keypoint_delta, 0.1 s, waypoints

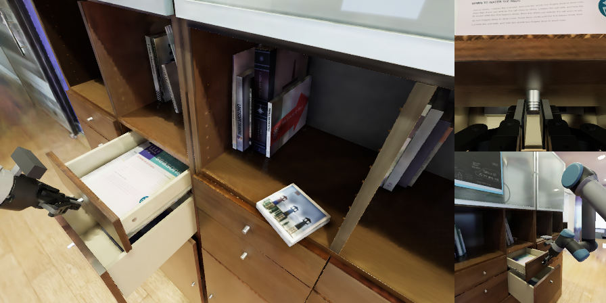R -386 494 390, 35 83 43, 77 0 -64, 11. Camera 430, 0 64 77, 100 0 0

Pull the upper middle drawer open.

R492498487508500492491500506
